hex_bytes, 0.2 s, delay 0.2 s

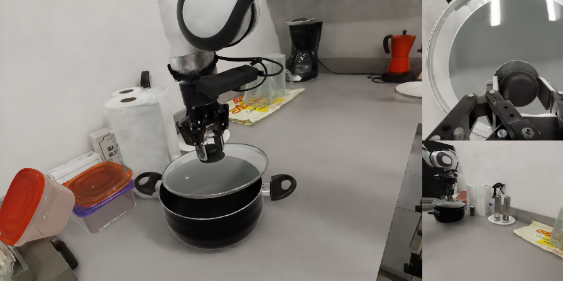R -34 280 509, 7 99 -10, -71 -2 -71, 46. Camera 457, -6 44 89, 99 12 0

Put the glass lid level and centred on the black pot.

80D8428227FA80180EF1A
